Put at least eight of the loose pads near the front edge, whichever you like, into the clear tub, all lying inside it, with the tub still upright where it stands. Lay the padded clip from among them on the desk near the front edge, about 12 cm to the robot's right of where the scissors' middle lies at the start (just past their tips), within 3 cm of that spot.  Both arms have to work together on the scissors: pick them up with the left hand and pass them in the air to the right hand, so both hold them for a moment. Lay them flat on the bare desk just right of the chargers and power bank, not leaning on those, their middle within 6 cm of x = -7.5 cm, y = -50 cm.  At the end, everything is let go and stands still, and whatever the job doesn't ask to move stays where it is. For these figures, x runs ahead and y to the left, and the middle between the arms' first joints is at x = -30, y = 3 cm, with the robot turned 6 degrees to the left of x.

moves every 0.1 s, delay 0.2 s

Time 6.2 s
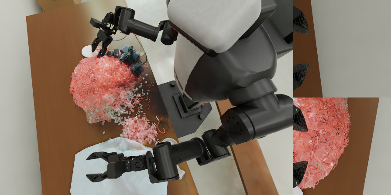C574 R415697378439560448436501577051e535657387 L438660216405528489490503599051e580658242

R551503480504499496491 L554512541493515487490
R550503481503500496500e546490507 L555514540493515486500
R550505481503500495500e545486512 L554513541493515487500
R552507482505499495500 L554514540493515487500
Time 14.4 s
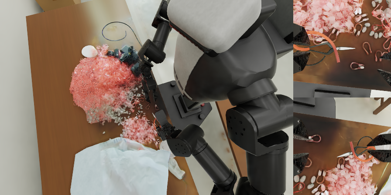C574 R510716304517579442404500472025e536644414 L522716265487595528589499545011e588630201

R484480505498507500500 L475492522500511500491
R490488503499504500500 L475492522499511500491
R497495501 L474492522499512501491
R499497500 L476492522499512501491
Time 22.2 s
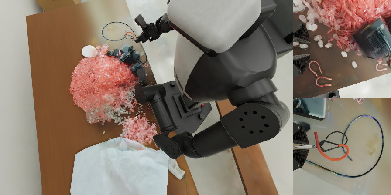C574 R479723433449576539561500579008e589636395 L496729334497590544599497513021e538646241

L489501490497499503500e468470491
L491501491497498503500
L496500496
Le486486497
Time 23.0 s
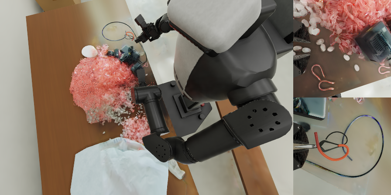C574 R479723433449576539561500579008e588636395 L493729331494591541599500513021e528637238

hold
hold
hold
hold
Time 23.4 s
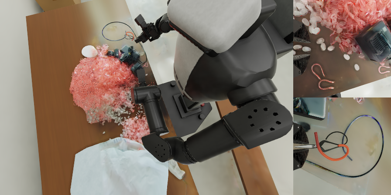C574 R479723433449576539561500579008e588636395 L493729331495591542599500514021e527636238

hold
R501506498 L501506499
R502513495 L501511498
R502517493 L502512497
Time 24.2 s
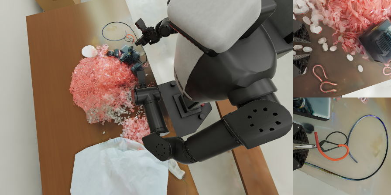C574 R479729431448576540561501579008e587637396 L493733330494591542599500514022e528637238

R501508500e495496514 L502502500
R499504499e496495515 L502502499
R502503499 L502502499
R502501499 L502502499
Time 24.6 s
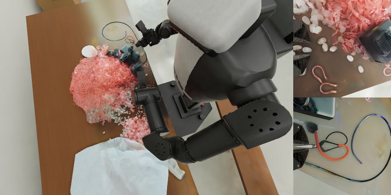C574 R479733430448576539561500579008e586636401 L493733331494591542599500514022e528637238

L502502499
L502502499
L502502499
L502502499
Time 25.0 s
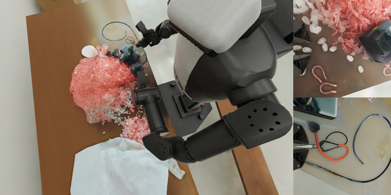C574 R480733430449576539561500579008e585635402 L493733331494591542599500514022e528637238

L502502499
L502502499
L502502499
L502502499
L502502499
L502502499
R500500500500500500518 L502502499500500499478
R500500500500500500518 L502502499500500499479
R500500500500500500515 L500501498500500500486
R500500500500500500507 L500500498500500500491
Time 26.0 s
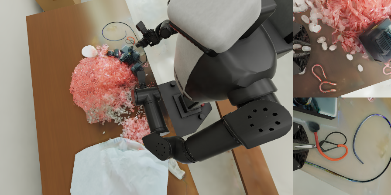C574 R480733430449576539561500579014e585635402 L494733331495590542599499514012e528637238

L500500498500500500491
L500500498499500500491
L500500498
hold
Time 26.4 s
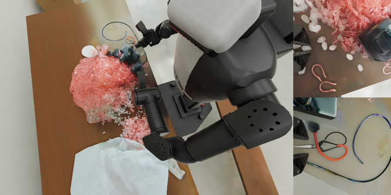C574 R480733430449576539561500579025e585635402 L494733331495590542599499513010e528637238

L500493498
L500486498
Re496493515 L498482500
Re494491520 L497481502
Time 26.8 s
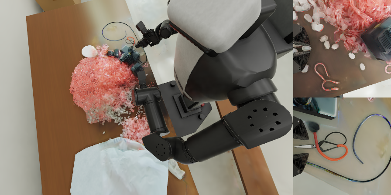C574 R480733430449576539561500579025e585635403 L495733329496591541599499513010e528637238

R503503499 L498489502
R503503499 L498494503
L499497502
L499498502
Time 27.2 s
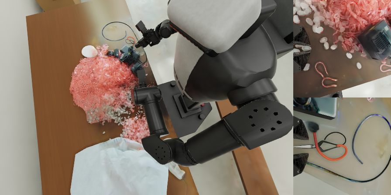C574 R480733430449576539561500579025e584633406 L494728329495591541599499513010e527636236

L498498502
L498498502
L499498502
L499498501
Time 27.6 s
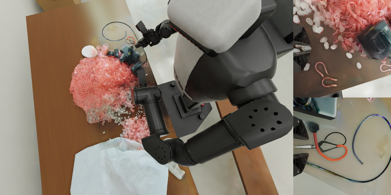C574 R479733430449576539561500579025e584633407 L494728329495591541599499513010e527636236

hold
hold
hold
hold
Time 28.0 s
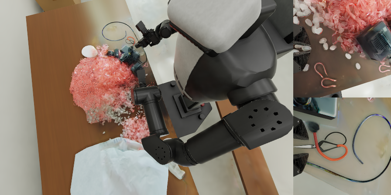C574 R479733430449576539561500579025e584632407 L494727330495591542599499514010e527635236

R500492500 L503499495499501500491
R500484500 L506497490497501500491
R498476501 L514493472490503499491
R499473501e503481518 L521488459486506499491
R500470505e503477521 L524483450483507500491
R501470506 L528482444480508500491
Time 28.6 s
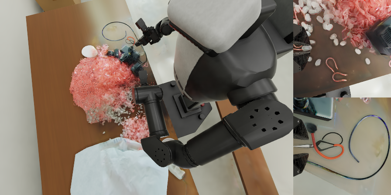C574 R480727430449577539561500579025e586629409 L498725322497594533599499510010e526633234

R502469509 L529482443480509500491
R501467511 L529484443480509500491
R501473510 L529487441483508501491
R500480508 L525485432483509502491e479455490
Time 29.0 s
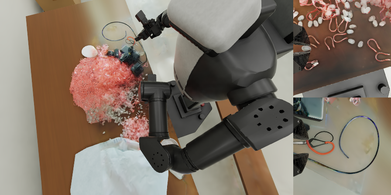C574 R481715433449577539561500579025e588620415 L511718299501600506600499500010e522626230

R500490503e499489508 L526487428487509502491e493462476
R499496501e497492508 L524491431491508502491
L530494434493508501491
L530495436494509501491e512469468
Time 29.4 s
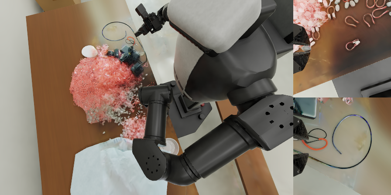C574 R481708436449576540561500579025e589615418 L522713274498599488599500488010e517612224

L532495435493508500491e509464472
L530494432492508500491
L525506445494506500491
L521516455495505499491
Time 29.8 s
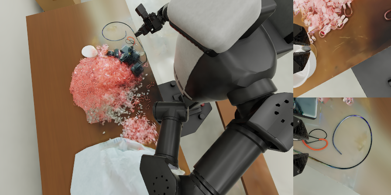C574 R481709436449576539561500579025e589614419 L533711249494598480597501476010e522601212

L512526469497502499491e493494506
L505532478e489503512
Re497496505 L497527485
Re497496505 L500521489
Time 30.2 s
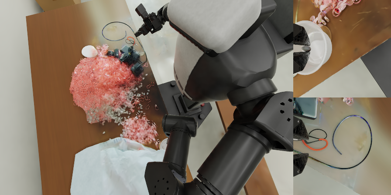C574 R481708436449576539561500579025e589614419 L539719235493597477596500471010e524597209

L500511495
L500504497
hold
hold
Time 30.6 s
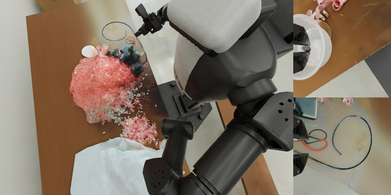C574 R481708435449576539561500579025e588613420 L539726232493597475596500471010e522599211

L500501499500501500514
L500501499500501500512
L500500498500500500509
hold
hold
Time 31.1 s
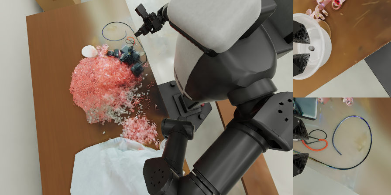C574 R481708435449576539561500579025e588613420 L539726232493597475596500471019e522599211

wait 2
L501490503
L502481505
L500469515
L499461520
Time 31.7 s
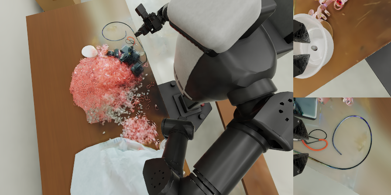C574 R481708435449576539561500579025e588613420 L539723232493597475596499471020e522597211

L488473542507501499500e486477513
L479488558513501497500e480473520
L470496563514501498500
L471501563513500497500
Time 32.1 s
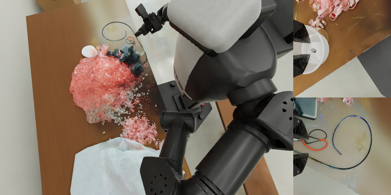C574 R481708435449576539561500579025e588613420 L538712244496598481596498472020e520592212

L470506565514501497500
L469507565514501498500
L471510563513500497500
L472512565513500496500e494522513
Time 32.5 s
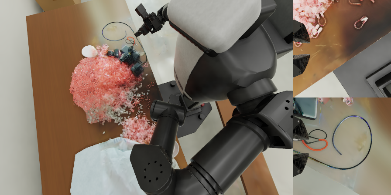C574 R481708435449576539561500579025e588613420 L526714273502600503596499471020e514589220

L472515564513500496500e497529512
L474516565514499496500
L474519563514499497500
L473520562513500497500
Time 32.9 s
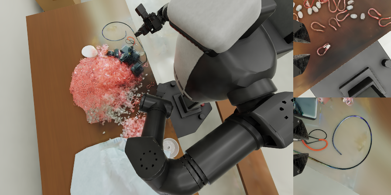C574 R481708435449576539561500579025e588613420 L516719296508598520595499470020e511596226

L478519552511500496500
L480516544509499497500e507537514
L488510526505499499500e509530505
L496504516503499499500
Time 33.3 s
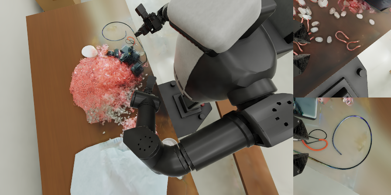C574 R481708435449576539561500579025e588613420 L506726319512592536595499469020e510607234

L498501505
L498500503
L501499503
L501499502
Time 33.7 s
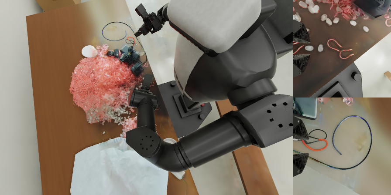C574 R481708435449576539561500579025e588613420 L503728324513591540595499470020e512614236

L501499502
L501499502
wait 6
L499506501
L499511502
L500511500
L500509498e508514496
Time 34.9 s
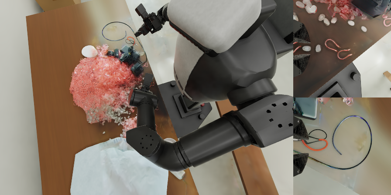C574 R481708435449576539561500579025e588613420 L503729325513591540595500470020e512615236

L499507498e510515495
L500507498
L498504498500499500480
L498502497500499500480
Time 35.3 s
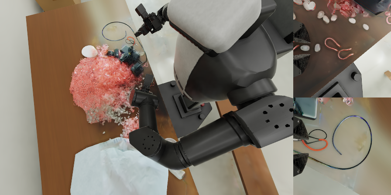C574 R481708435449576539561500579025e588613420 L504732325513591540595500469020e515619236

L498501497500499500487
L498502496
L499502497
L499501497
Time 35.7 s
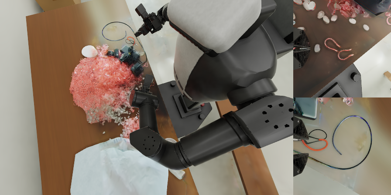C574 R481708435449576539561500579025e588613420 L504732326513590541595500470000e515619236

L499494496
L499487496
L499484498
L500483500e503499491
L500490500e504502493
L502496503
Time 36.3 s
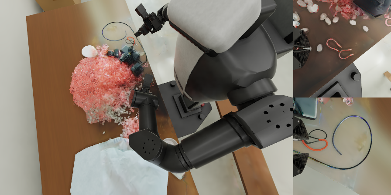C574 R481708435449576539561500579025e588613420 L503728324513591540596500470000e515618234

L502499502
L501499501
hold
hold
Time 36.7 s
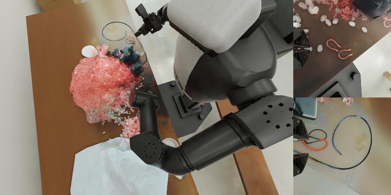C574 R481708435449576539561500579025e588613420 L503727324513591540596500471000e516618232

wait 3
L500504502500500500521
L500509504500500500521
L500508503500500500517
L501504501500500500507
hold
hold
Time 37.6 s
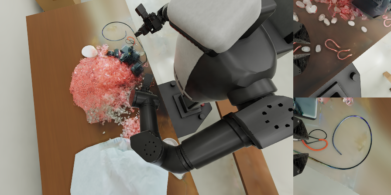C574 R481708436449576539561500579025e588613420 L504728325513590541596500471020e516619233

hold
L500507499
L500513497
L501512497
L501509498
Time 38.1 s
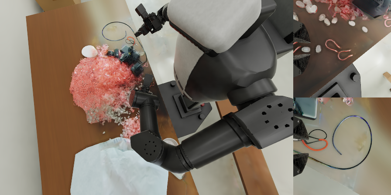C574 R481708436449576539561500579025e588613420 L503731324513590541596500471021e517620234

L500506501e506510500
L500506500e507512500
L501504500
L500503498
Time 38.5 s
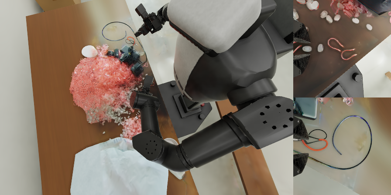C574 R481708436449576539561500579025e588613420 L503733324513591540595500470021e518623234

L500503498
L500503498
L500503497
L500503497
L501503497
L501503497
L500503497
L501503497
L501503497
L500503497
L500503497
L501503497499500499479
L501503497499500499479
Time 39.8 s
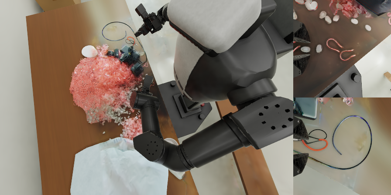C574 R481708436449576539561500579025e588613420 L503733325513590541595500470021e519624234

L499503497499499500486
L499503497499499501491
L499503497499499501491
L499503497499500500491
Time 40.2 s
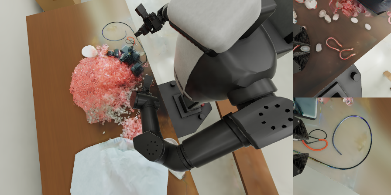C574 R481708436449576539561500579025e588613420 L504733325514590541595499470011e519624234

L499496496
L499489495
L500485497
L500484499
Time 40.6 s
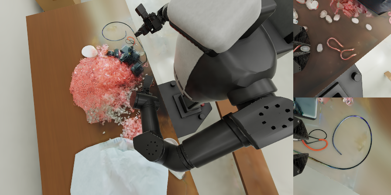C574 R481708436449576539561500579025e588613420 L504733324513591540595499470011e518623233

L500490499e503500494
L499496499e504503496
hold
hold
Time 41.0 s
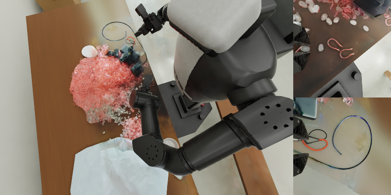C574 R481708436449576539561500579025e588613420 L504728323513591540595499470011e518621231

hold
L503498495499500501491
L505496490497500501491
L510491475494500502491
L514487462491500503491
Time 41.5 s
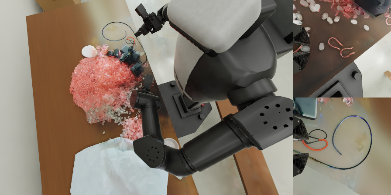C574 R481708436449576539561500579025e588613420 L504728322513591539595499470011e519621230

L521485450488500503491
L523482446486500504491
L525482443486501505491
L524483444486501505491
